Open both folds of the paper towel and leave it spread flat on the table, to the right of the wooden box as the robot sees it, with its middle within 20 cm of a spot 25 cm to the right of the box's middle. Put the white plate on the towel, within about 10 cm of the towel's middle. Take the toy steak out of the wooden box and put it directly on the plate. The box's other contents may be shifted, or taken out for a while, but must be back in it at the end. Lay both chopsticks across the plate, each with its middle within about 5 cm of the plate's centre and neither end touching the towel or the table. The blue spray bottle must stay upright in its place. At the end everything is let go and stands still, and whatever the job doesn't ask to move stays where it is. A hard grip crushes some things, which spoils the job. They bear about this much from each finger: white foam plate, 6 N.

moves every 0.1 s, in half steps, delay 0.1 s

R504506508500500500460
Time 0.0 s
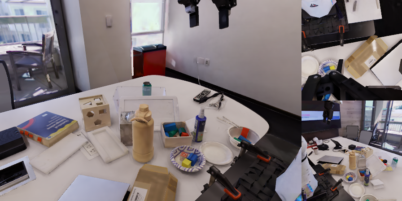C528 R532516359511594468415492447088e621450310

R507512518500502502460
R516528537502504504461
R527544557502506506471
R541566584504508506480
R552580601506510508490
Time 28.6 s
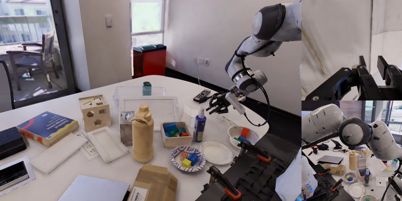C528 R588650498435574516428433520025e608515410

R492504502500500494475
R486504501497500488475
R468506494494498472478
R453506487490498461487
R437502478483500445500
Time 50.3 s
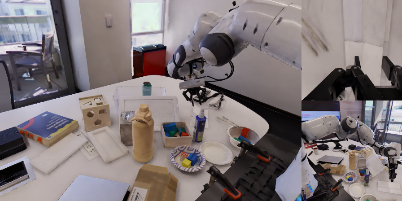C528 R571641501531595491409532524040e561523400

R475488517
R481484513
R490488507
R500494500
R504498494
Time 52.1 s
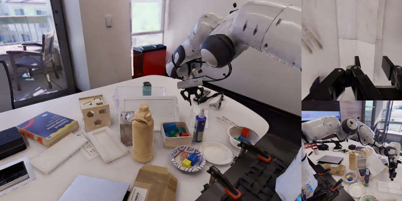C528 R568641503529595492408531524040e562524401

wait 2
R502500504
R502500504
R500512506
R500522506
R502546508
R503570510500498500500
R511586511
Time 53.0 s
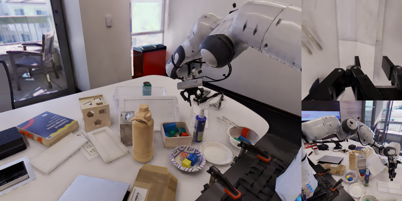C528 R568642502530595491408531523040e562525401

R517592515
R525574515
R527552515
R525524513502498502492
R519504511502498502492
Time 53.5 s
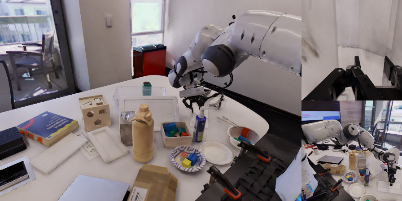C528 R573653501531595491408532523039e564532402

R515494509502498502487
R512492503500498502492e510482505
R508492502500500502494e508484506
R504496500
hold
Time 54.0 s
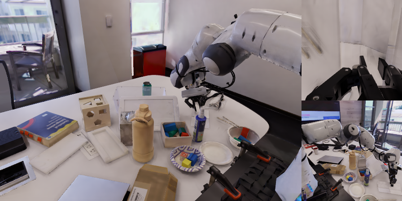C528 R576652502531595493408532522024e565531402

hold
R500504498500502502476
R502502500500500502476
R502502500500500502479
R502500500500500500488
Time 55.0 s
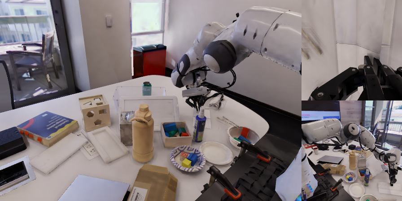C528 R576652502530595493408531522008e566530403

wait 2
R494496500500500504492
R488490501500500508492
R474476503503500518492
R460464504506502528492
R448450505508502544492
R440442505511502553492
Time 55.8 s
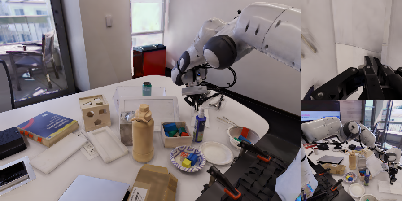C528 R572650504523597495406523523008e567526403

R446440503512502563492
R452442501514502569492
R470454496514502573492
R486464495516502575492
R506478492518502573492
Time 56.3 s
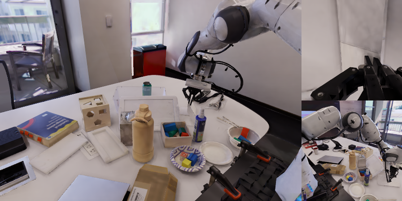C528 R560641506482598504405482524008e576512405

R520488491518502573492
R532496492518502573492
R540504494520504573492
R546510493518504571492
R550518495518504573492
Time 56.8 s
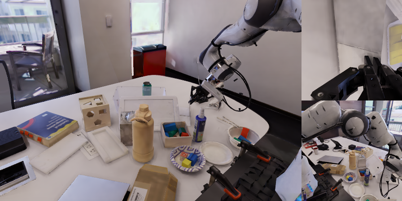C528 R561638503436576514426435517008e602509409

R554528499516506565492
R556536505515508559492
R557540513513508545492
R555540515510508533492
R555542515507508522492
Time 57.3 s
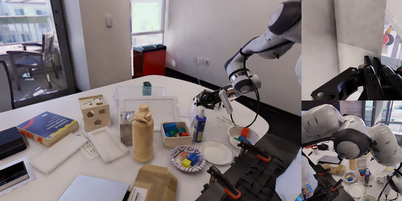C528 R568639499416551518450414512008e621517408

R553540515505506514492
R555536513502506508492
R557534511500506502492
R558534507
R558534501498504498492
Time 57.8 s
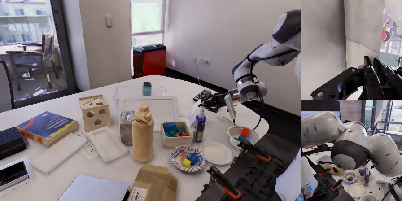C528 R574642500413545520456411511008e626523407

R552534499
R546534499498502498492
R540530500
R534528500
R532528500
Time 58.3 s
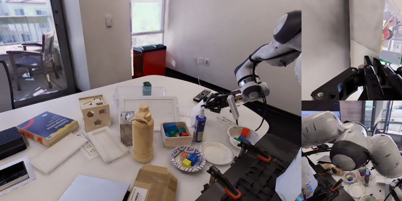C528 R578643500414547521455412511009e627523407

R532528500
R532528500
R526526503
R516518503
R504510506
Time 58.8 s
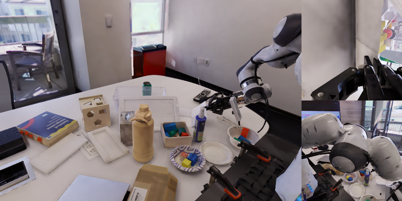C528 R581646499414547521454412512009e627525407

R498502506
R496496506
R496494504
R496496502
R496496500
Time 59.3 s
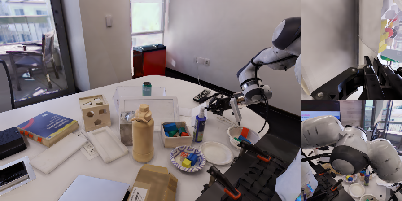C528 R582647500414547521455412511009e627527407

hold
hold
hold
hold
hold
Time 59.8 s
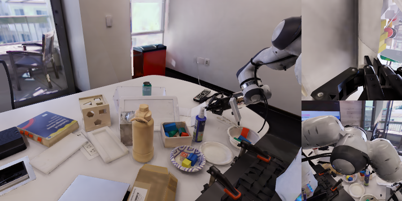C528 R581647500414546521455411511009e627527407

R502498496
R502498496
R502498496
R502500496
R502498496
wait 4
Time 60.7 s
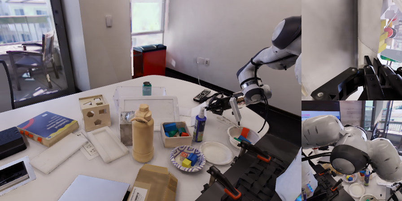C528 R581646500414546521455411512009e627527407

hold
hold
hold
hold
hold
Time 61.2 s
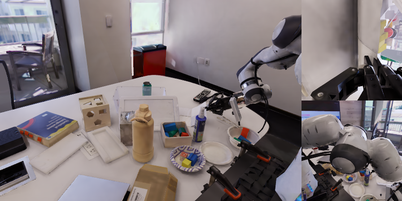C528 R581646499414547521455412512009e627526407

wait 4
R504502502500500496492
R508502500500500494492
R516506497497500486492
R522510493495500478492
R525514489492498472492
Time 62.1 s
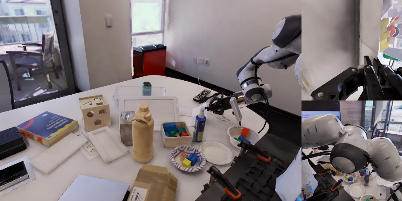C528 R583647500416550522452413513009e626525407

R525516485490498470492
R519514485491496474492
R513512485491496478492
R507508486493496486492
R503506488494496492492
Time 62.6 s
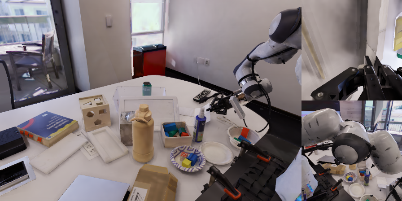C528 R587649500424562521440421515009e623521408

R501504488496496494515
R501504490496496496515
R501504490496496496515
R500502492496498498506
R498502496
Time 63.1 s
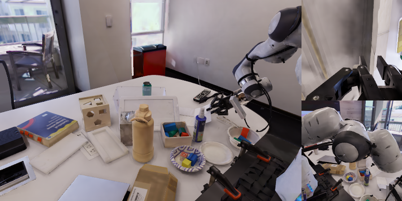C528 R588650498425564520438423516024e622520408

hold
hold
hold
hold
hold
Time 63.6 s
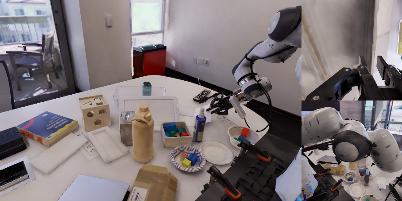C528 R588650498426564519438423517024e622519408

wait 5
R506496500500500498477
R512494497500500496477
R524484495497500486480
R533474490495500478489
R537454480492494466492
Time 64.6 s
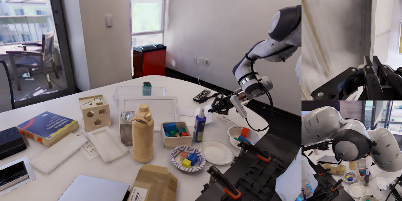C528 R590650498428566519436425517008e621517408

R534434470490490459492
R523414441492472456515
R511400415494458458516
R501402378498436468515
R496410350499422480506
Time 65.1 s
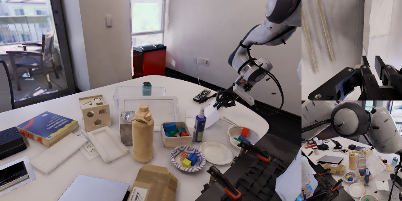C528 R596638492444583506418444508020e614501406

R495430334499404490500
R496450330502392496500
R499474338504384498500
R495492348504378500500
R494504358506374500500
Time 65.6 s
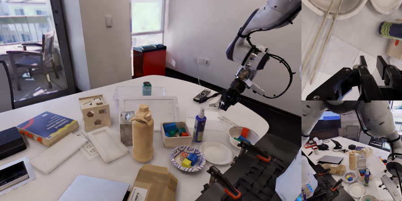C528 R596628465458587475423451459023e608485399

R492510364506372502500
R493512368506370502500
R493512370508370504500
R489518370510370505500
R484522367510370507500
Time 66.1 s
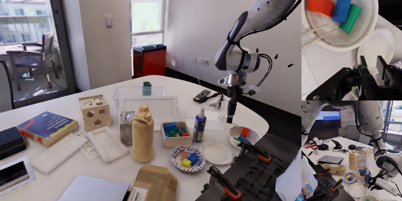C528 R596631440490588454475453415023e600479396

R474532365508374508500
R468538366507376510500
R463546384507392510500
R464552402505406510500
R472546437503432510500
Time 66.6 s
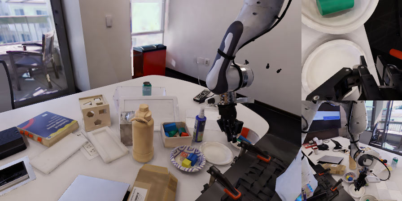C528 R592640414522590462540456419023e588475391

R478542467502452508500
R488532497502472508500
R495524512500482506500
R499516518500488506500
R499512518500490504500
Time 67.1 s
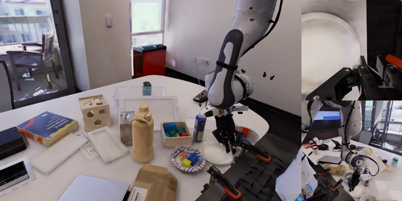C528 R589644406528591468557458430023e582476390

R497512518500492504500
R495512518500492504500
R495512516500494504500
R495510512
R496508508
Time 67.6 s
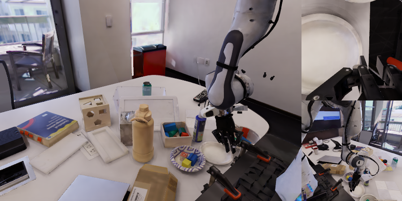C528 R589645407528591469560459432023e582477391

R498506504
hold
hold
hold
hold
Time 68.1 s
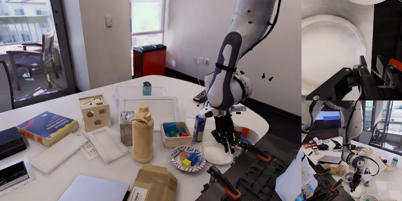C528 R588646408527591469561459432023e581478392

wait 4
R498496498
R498496498
R498496498
R498504500
R498510502498500498500
R498524506
R500538508496500496500
R502548508496500496500
R504556508494500494500
R510550501496502494500
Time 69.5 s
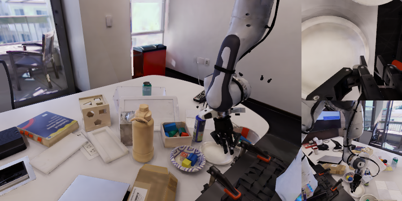C528 R588649409528591469561458433023e581480394

R512540499
R518528495
R522518495498502496500
R528512494498502494500
R530508494496500494500
